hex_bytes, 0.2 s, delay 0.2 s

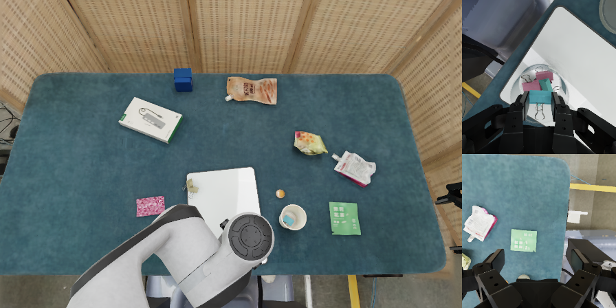R 463 567 66, 0 100 0, 5 0 -100, 85. L 38 759 35, -1 100 1, -63 -1 78, 29. Camera 869, 2 93 36, 100 -2 0

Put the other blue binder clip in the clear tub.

8008008008008008000008037FF81E800800800FEF
